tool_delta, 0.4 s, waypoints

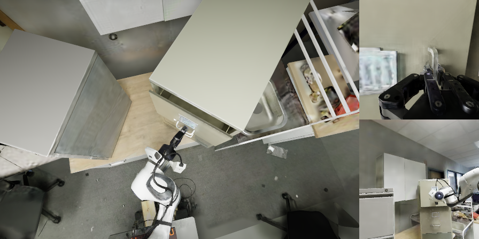R 34 853 150, 57 20 79, -11 98 -17, 11. Camera 1385, 1 97 23, 100 -1 0

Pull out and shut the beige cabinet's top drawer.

R497494533499500500489
